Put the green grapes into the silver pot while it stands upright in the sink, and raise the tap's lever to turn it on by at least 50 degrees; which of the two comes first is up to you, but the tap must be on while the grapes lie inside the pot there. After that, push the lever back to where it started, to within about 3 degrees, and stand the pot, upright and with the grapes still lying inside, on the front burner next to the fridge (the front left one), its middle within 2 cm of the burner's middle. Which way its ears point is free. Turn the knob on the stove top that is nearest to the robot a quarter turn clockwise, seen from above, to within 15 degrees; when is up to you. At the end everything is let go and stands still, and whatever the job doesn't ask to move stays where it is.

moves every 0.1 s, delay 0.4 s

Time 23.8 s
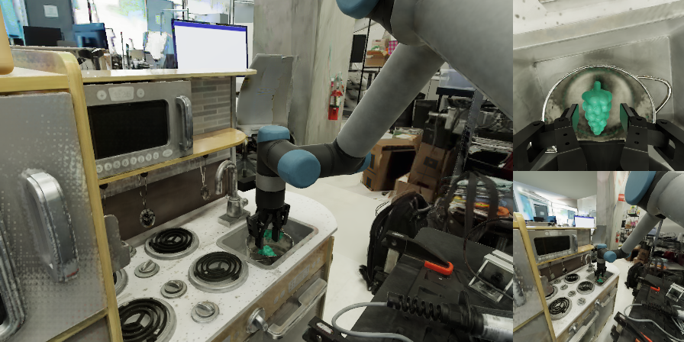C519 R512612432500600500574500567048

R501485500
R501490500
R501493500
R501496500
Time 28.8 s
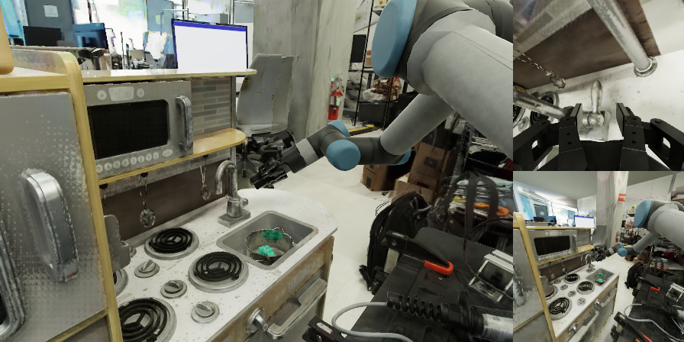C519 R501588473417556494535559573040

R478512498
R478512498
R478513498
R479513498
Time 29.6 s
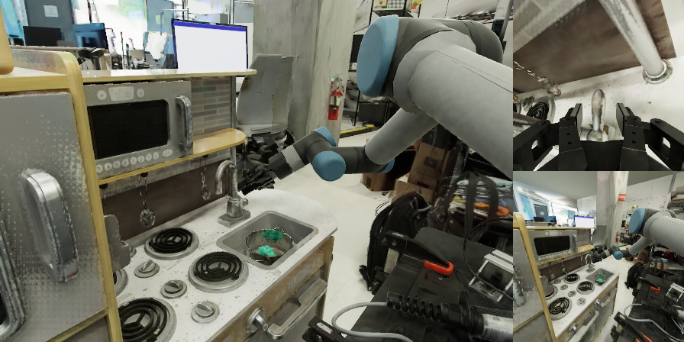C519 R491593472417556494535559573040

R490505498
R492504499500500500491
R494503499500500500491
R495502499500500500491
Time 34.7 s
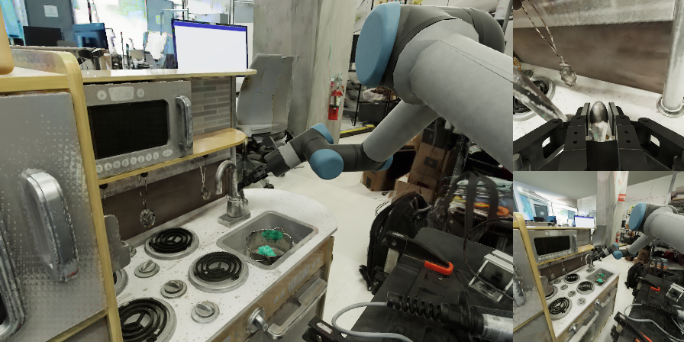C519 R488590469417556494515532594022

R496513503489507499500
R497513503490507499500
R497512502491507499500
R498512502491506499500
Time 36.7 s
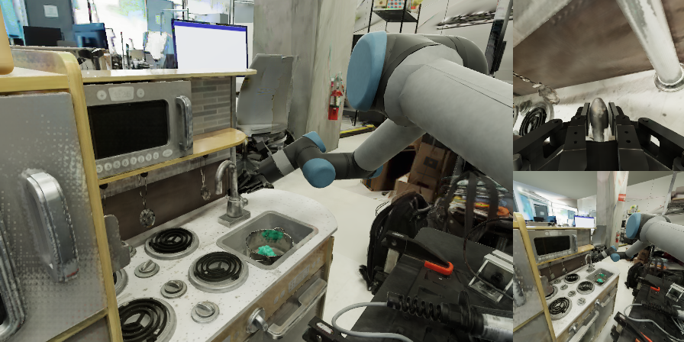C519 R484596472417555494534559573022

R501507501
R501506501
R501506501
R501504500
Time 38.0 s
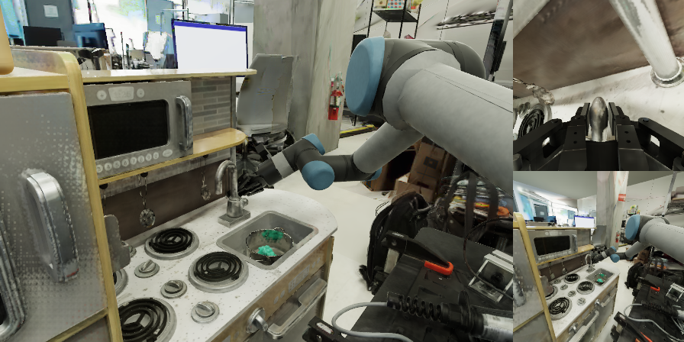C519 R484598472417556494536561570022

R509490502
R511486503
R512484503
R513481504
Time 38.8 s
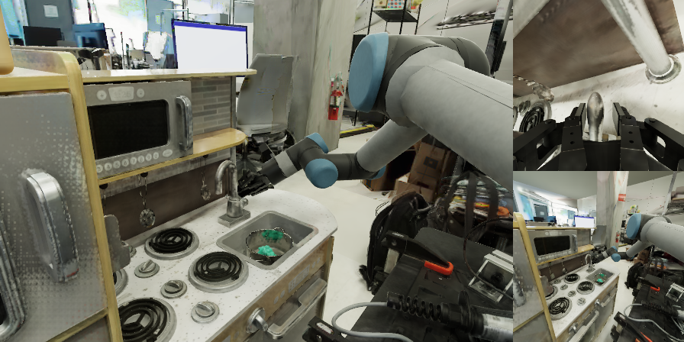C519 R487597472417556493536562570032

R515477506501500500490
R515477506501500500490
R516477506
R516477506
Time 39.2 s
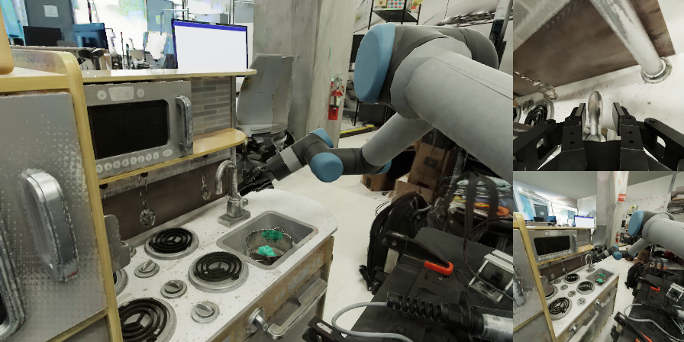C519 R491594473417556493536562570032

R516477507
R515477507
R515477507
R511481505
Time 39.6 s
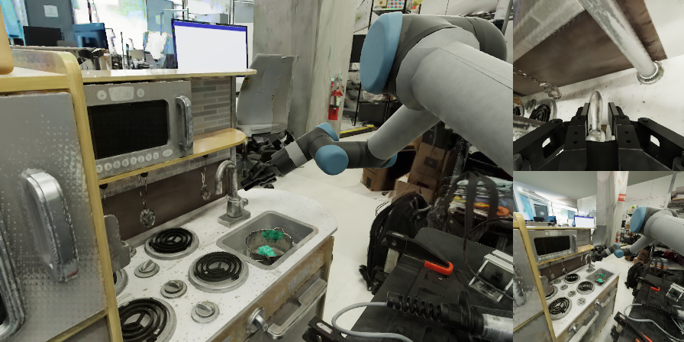C519 R495590475418556494537561570022

R508485504
R504488502
R502491501
R501492501
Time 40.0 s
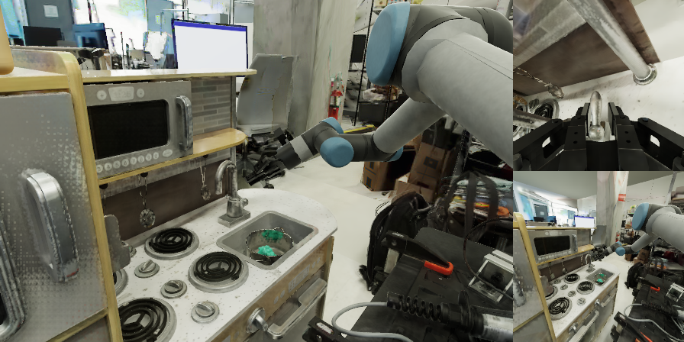C519 R498586476418556494537561570022

R500493500
R500493500
R500495500
R500497500
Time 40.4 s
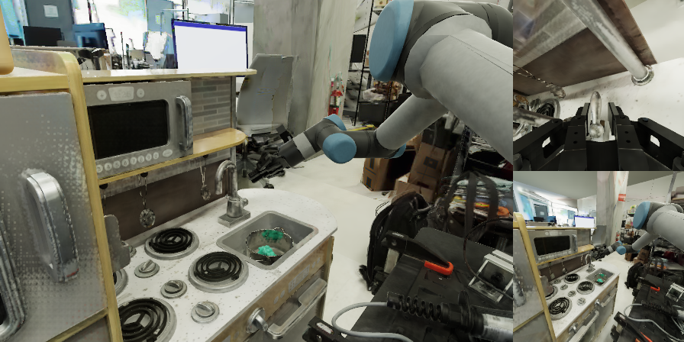C519 R500585477418557494537561570022

hold
hold
hold
hold
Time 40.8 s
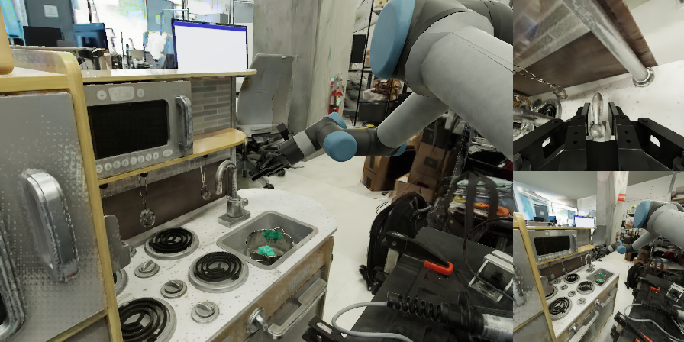C519 R500583477417556494536561570022

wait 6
R500503499
R499506496503497498500
R499510492506494496500
R500516487510489493500
R500521480513485490500
R501524475517480487500
R503527470519475485500
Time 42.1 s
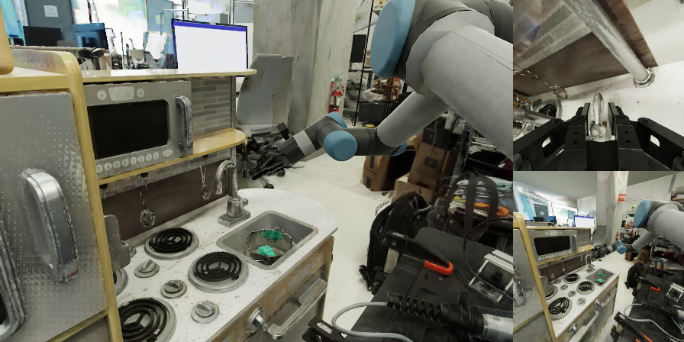C519 R500583477418557494536560572022

R505528465521470484500
R507529461522466483500
R510528458521463483500
R513526457520461484500
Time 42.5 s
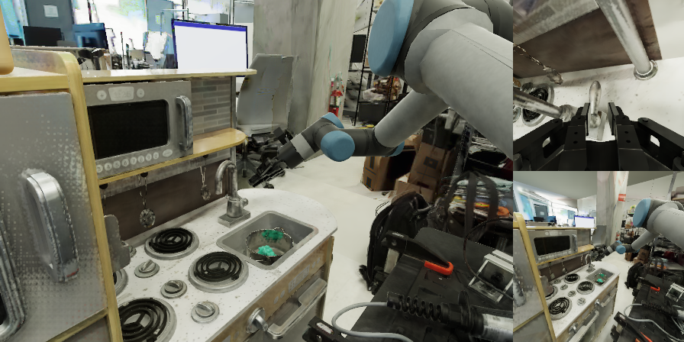C519 R501588473423563491532550580022

R515524457519459484500
R517521458517459485500
R517517460515460487500
R517514463512462489500
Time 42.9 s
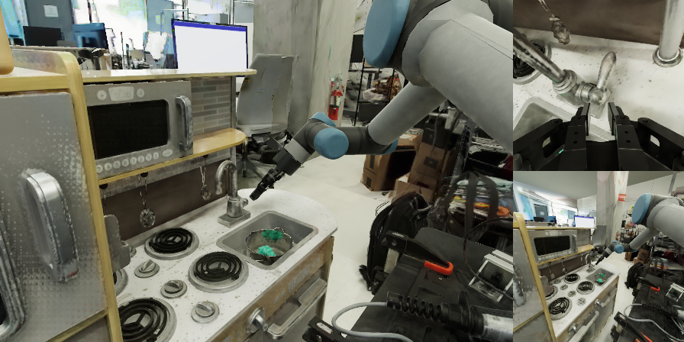C519 R502596464436576485515531594022

R516510467509467490500
R513507473507472492500
R510503480505479494500
R506501487503486497500
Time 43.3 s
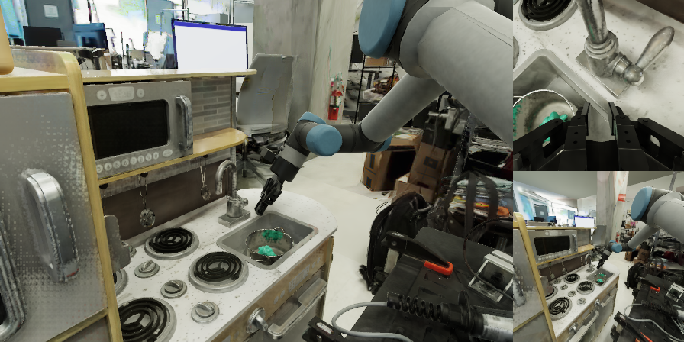C519 R507603453455586477482516597022

R503499492502492498500
R501498495501496499500
R499497497
R499497498
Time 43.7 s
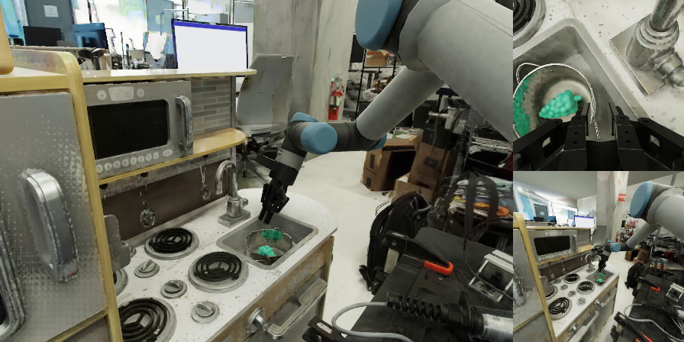C519 R510605448465590474463513592022

R498496499
R498497499
R499497499
hold
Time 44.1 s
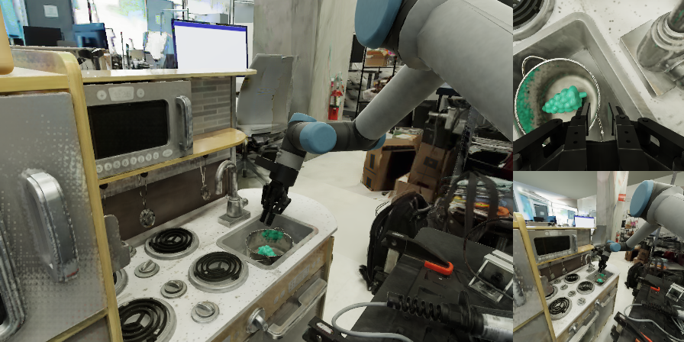C519 R511605447468591473459513590022

hold
hold
hold
hold
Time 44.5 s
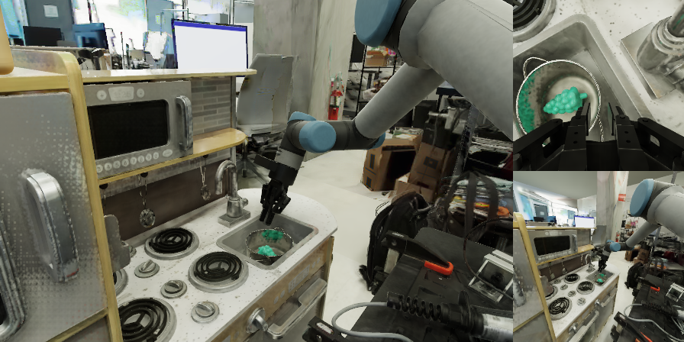C519 R510604446468591473459512590022

R498505500
R496509499
R495513498
R494517498
R493519497
R493520497
R493520496
R493520496
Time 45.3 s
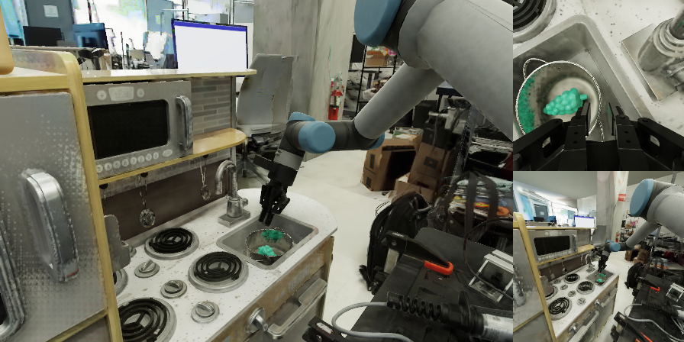C519 R510605446468591473459512590022

R493519496
R494517497
R495515497
R496512498
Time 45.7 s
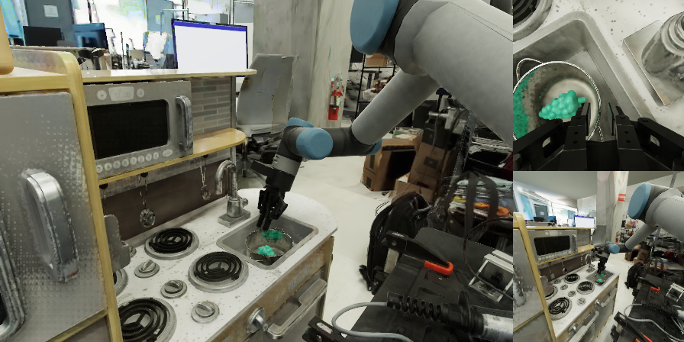C519 R508610445468591473459512590022

R497510499
R498508499
R498506500500500500479
R498505500500500500479
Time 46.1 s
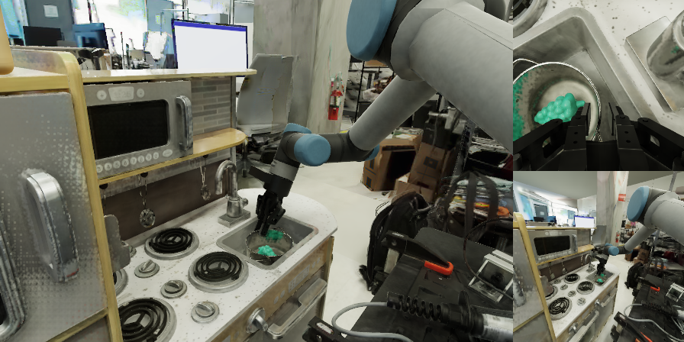C519 R507612444468591473459512590022

R499504500500500500479
R499504500
R499504501500500500491
R500504500500500500494
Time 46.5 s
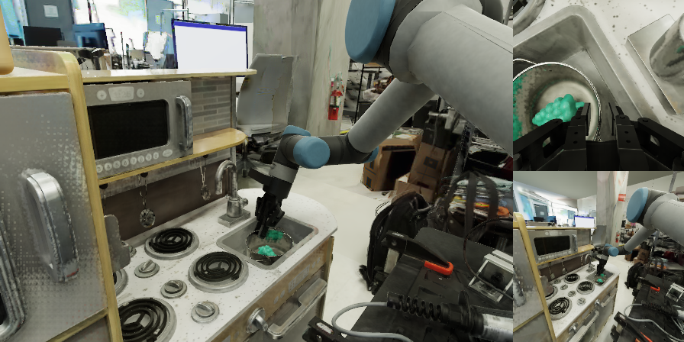C519 R507614444468591473459512590022

R500503500500500500494
R500503499500500500494
R500503499
R501503499
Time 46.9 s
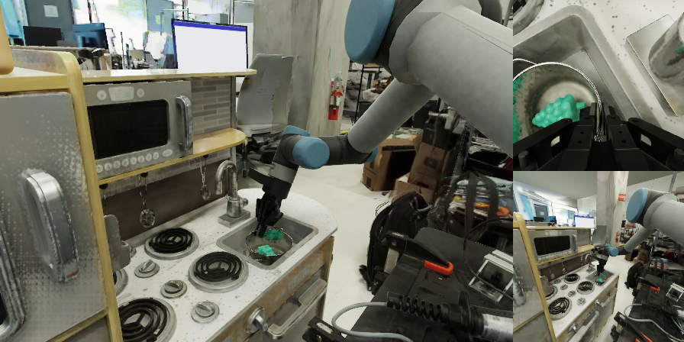C519 R506614444468591473459512590006

R501503499
R501503499
R501501498
R501499498
R501495498
R501490498
R501485499
R500479499
R500475500
R500473500
R500472500
R500471500
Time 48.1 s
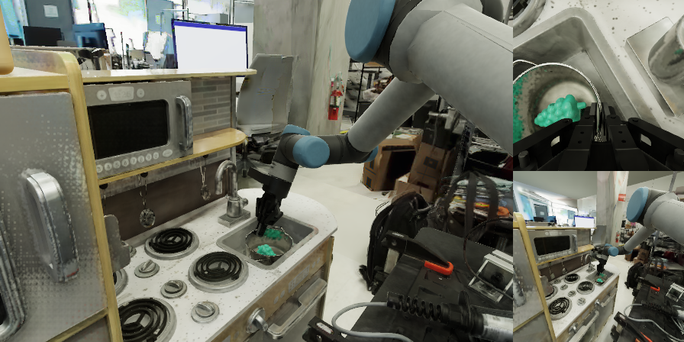C519 R506613444468591473459512590006

R500477500
R500477500
R500476500
R500474500
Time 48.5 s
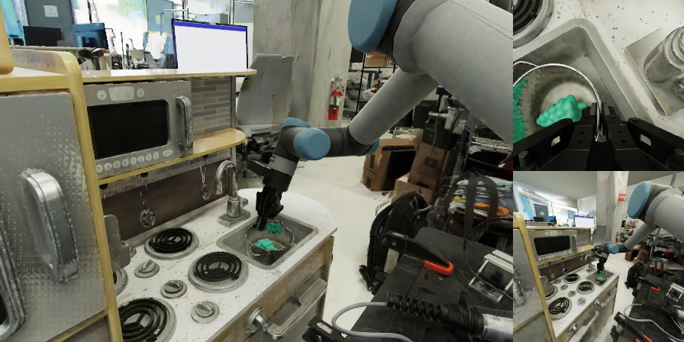C519 R506607444468591473459512590006

R500472500
R500477500
R500477500
R500476500
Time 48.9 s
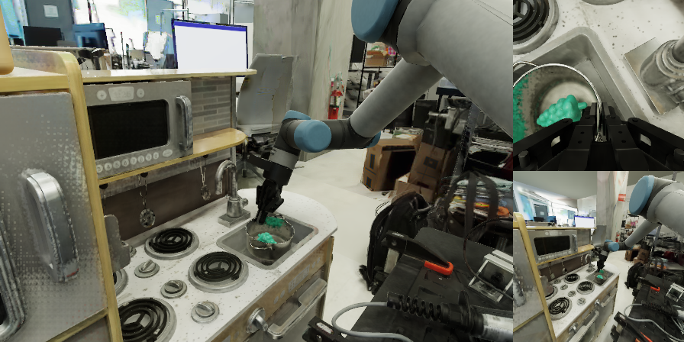C519 R506603444468591473459512590006

R500480500
R504481497
R507482494
R508485493
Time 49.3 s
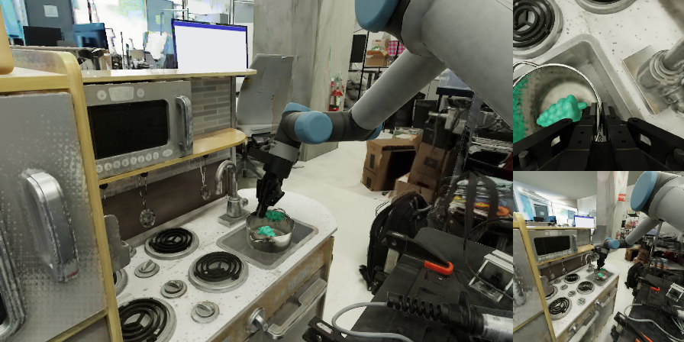C519 R506597444468591473459512590006

R508487494
R507489495
R506491497
R506492498
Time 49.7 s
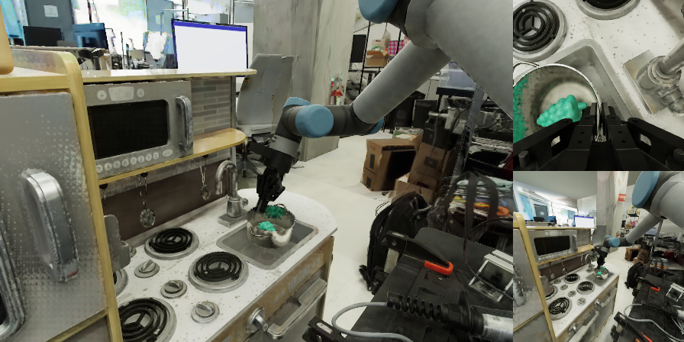C519 R507594443468591473459512590006

R506493498
R505493499
R505494499
R505494499
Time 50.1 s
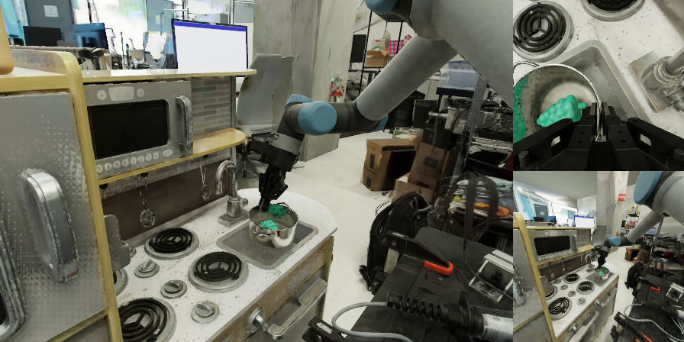C519 R508592441468591473459513590006

R505494499
R505494499
R505494499
R504494499
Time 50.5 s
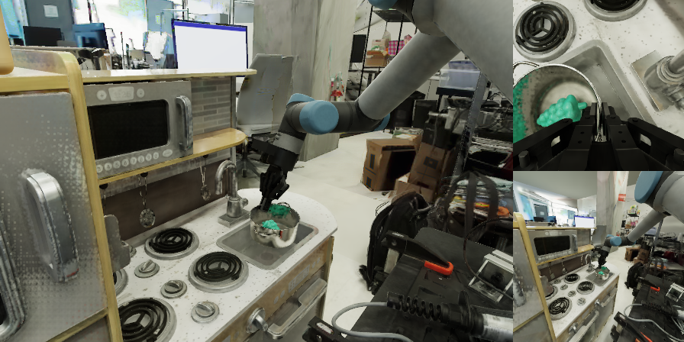C519 R509592441468591473459513590006

R504494499
R504494499
R505493500
R504494500
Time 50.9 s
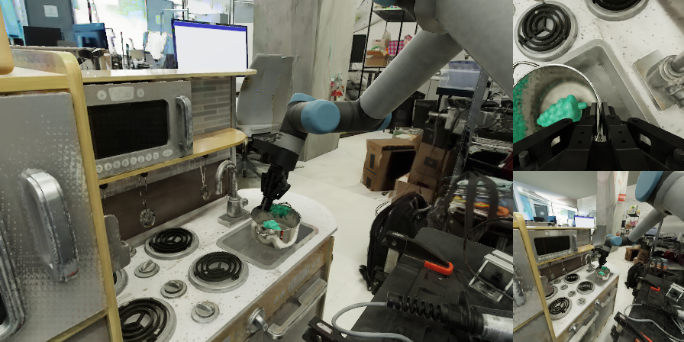C519 R510591440468591473459513590006

R504494501
R503495501
R502495502
R502496502
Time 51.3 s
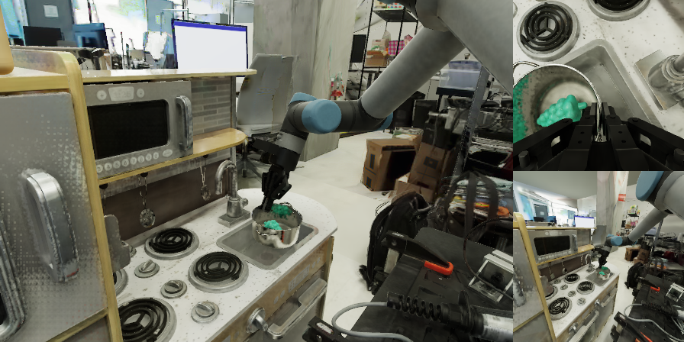C519 R510591439468591473459513590006

R502496502
R502496502
R501497501
R501498501
hold
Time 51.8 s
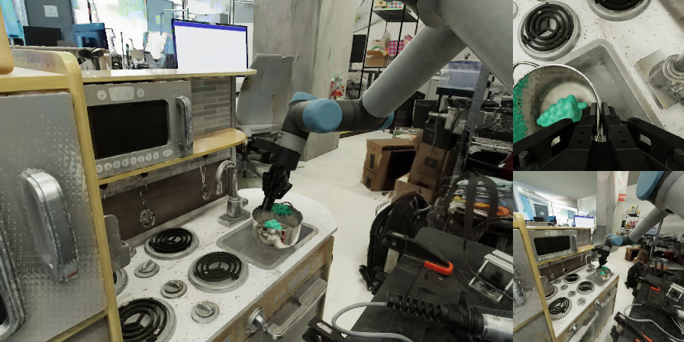C519 R511591439468591473459513590006

hold
hold
hold
R499501498
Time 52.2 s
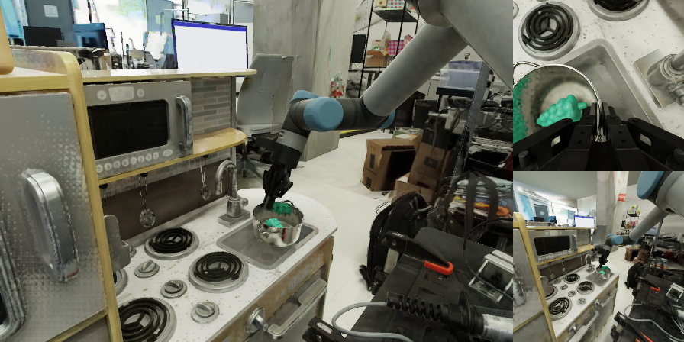C519 R511590440468591473459512590006

R496501494500504499494
R492501488500509499494
R488501480501515498494
R484500472501521497494
R480499464501526497494
R478497457501530498494
R478495450501533499494
R478493445500534500494
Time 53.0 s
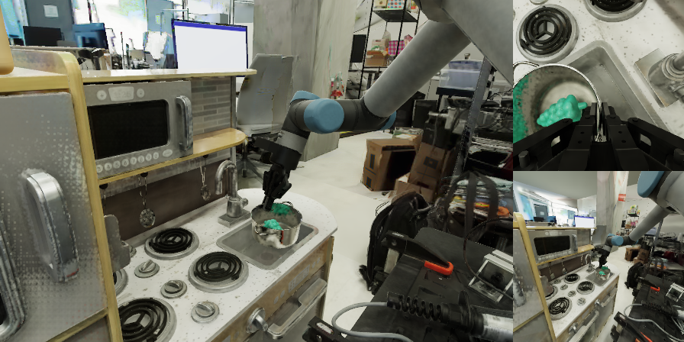C519 R510590437467591475465512593006

R480490442500535501494
R482488441499534502494
R485487443499532503494
R488487448499528504494
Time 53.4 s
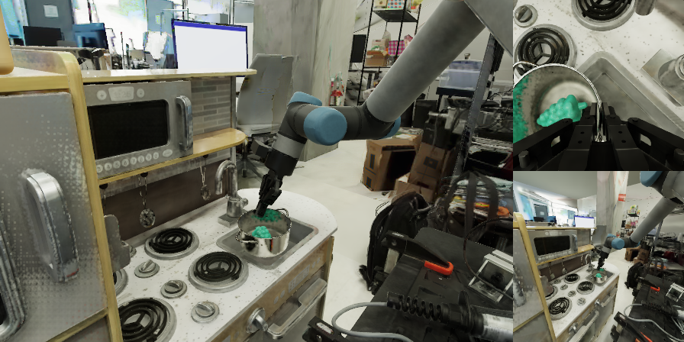C519 R505589428465592485488512599006

R490488455499523504494
R493490466499517504494
R495493477499511503494
R496496486499506502494
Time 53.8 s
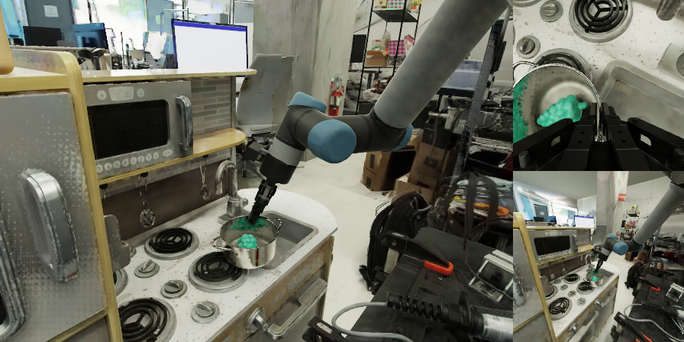C519 R501587415461592495516512598006

R497498492499503501494
R498499495
R498499497
R498499498
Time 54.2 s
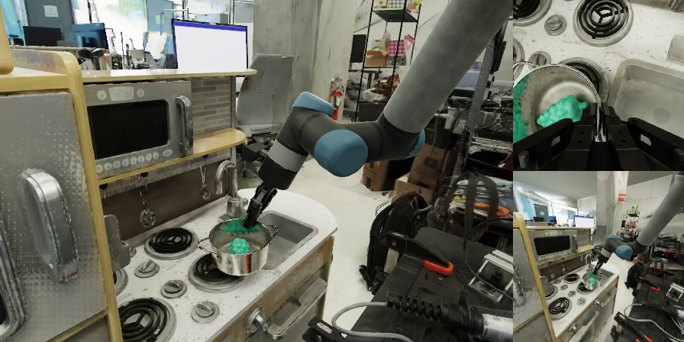C519 R500585406458591501531513594006

R498499499
R498500499
hold
hold
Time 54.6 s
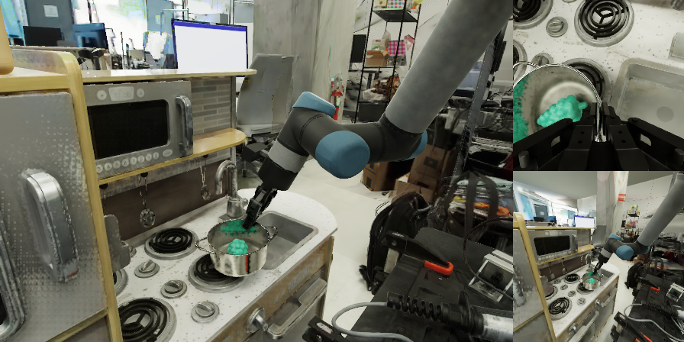C519 R499584405457591501533514593006

R498501499
R494502495500503499494
R487503488500506498494
R478505480499510497494
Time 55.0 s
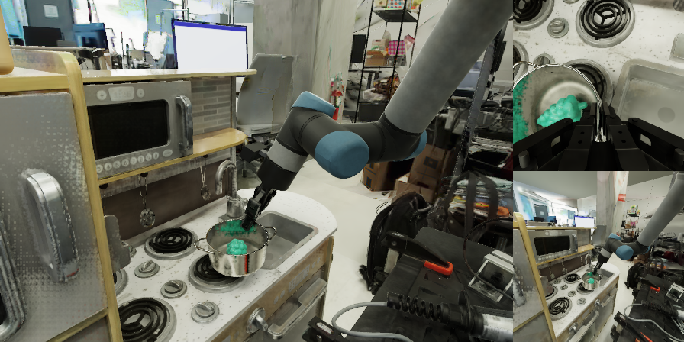C519 R499584405457590501533514593006

R470507470499514496494
R462509462498518495494
R457510454499522495494
R453510448499525496494
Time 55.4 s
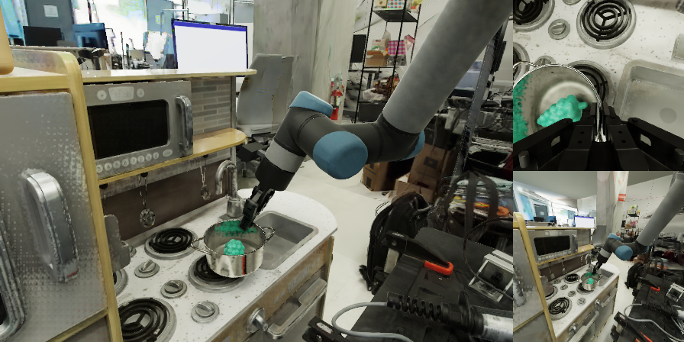C519 R497584403458591502535514593006

R451509443500526497494
R452508440500527499494
R454506439501527501494
R457505440501527502494
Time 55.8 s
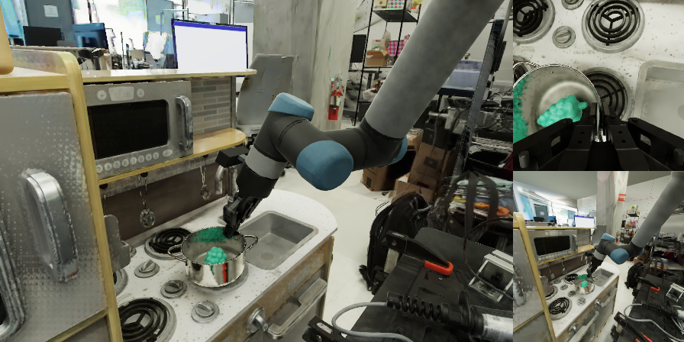C519 R488585395461592507548514587006

R462503444501525504494
R467503449501522504494
R474502458501518504494
R482502468501513503494
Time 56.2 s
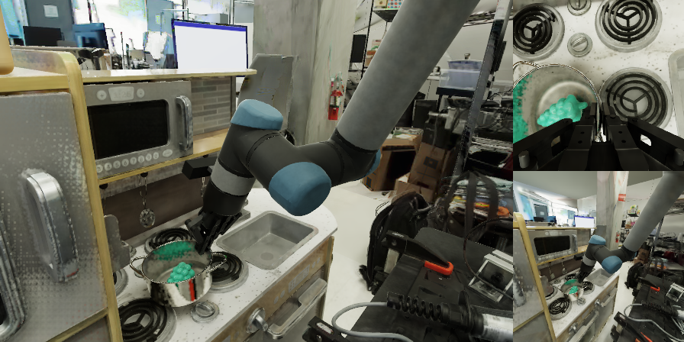C519 R476586382465592515566513574006

R490503479500509502494
R495503488500505501494
R499504494
R501504497
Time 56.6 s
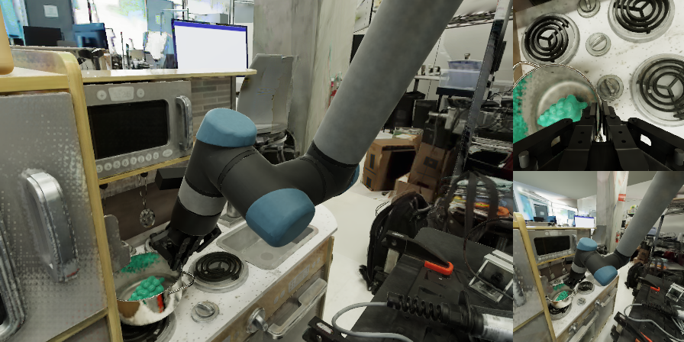C519 R467586369465591523578515561006

R502504499
R502504500
R502504500
R501503500
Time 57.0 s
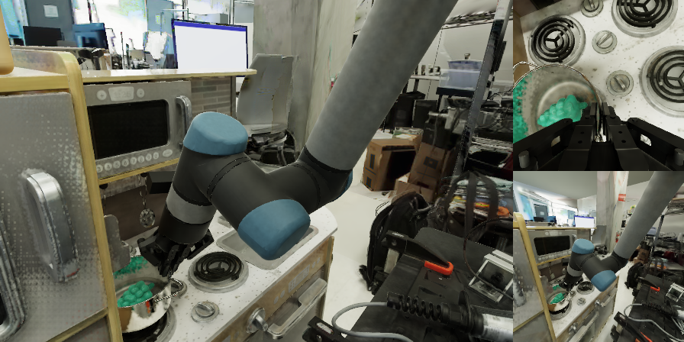C519 R465586366465590525581516556006

hold
hold
hold
hold
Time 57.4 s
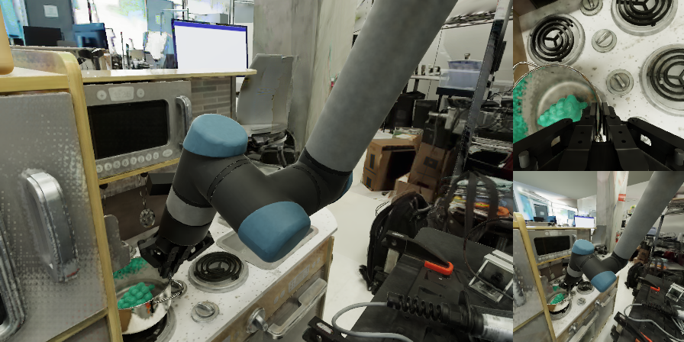C519 R465586365465590525581516556006

hold
R500500500
R500502500
R500503500
R500504500
R500504500
R500504500
R500504500
R499504501500501501494
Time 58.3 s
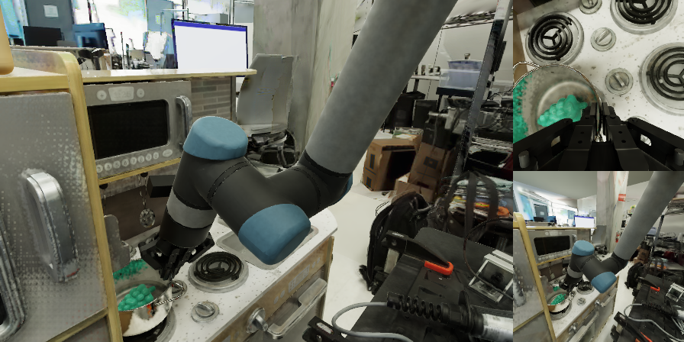C519 R465587365466591525581516556006

R499504501
R499504501
R499504501
R499504501
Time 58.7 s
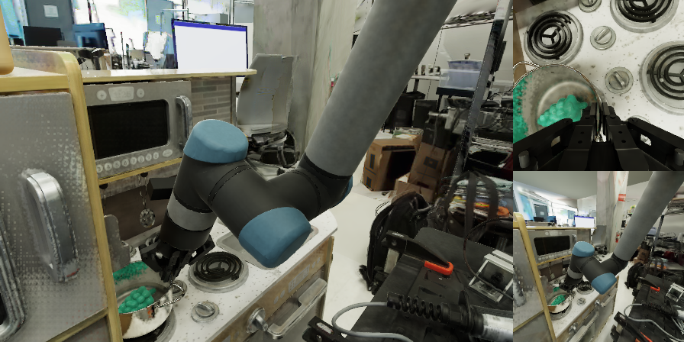C519 R465588365466591525581516556006

R499504501
R499503501
R499503501
R499503501
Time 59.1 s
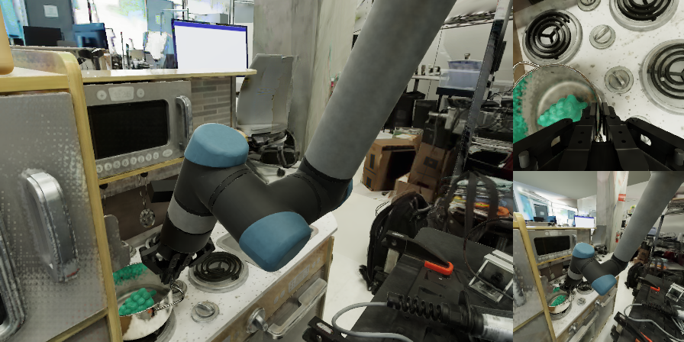C519 R465589365465590525582516556006

R499502501
R499501501
hold
hold
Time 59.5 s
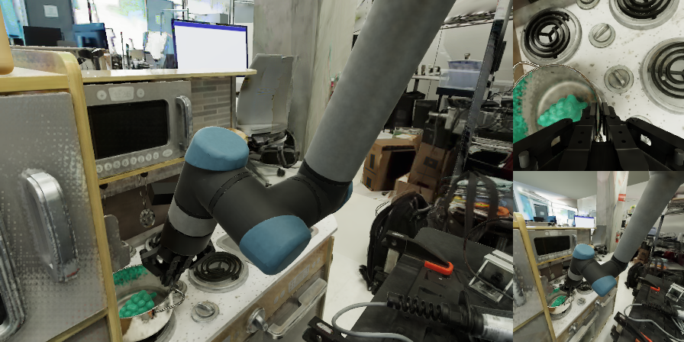C519 R466590365465590525582516555006

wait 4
R500500500500500500515
R500500500500500500515
R500500500500500500515
R500500500500500500515
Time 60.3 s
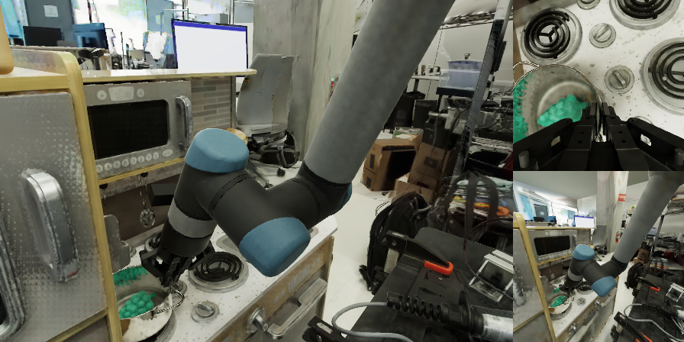C519 R465591365465590525582516555006

R500500500500500500507
hold
R502497499
R503493498
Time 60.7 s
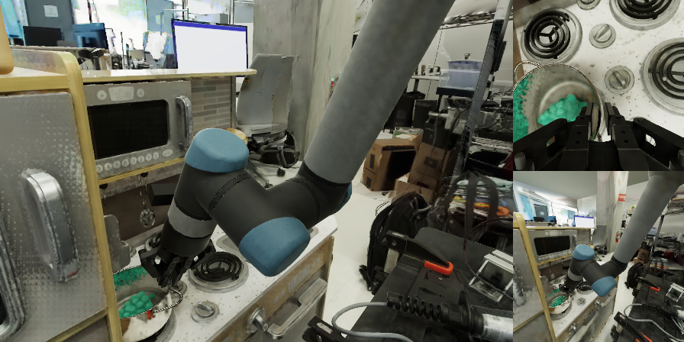C519 R465591365465590525582516555018

R505488497
R507483495
R508479494
R509477493
R508482495
R509482495
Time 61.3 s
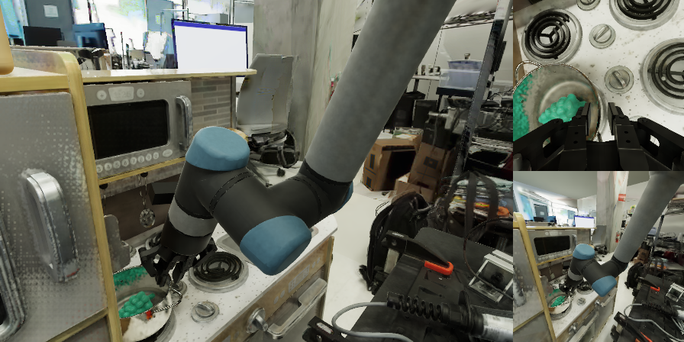C519 R466590365465590525582516555021

R511483496
R511485497
R513484498500500500540
R514483498500500500540
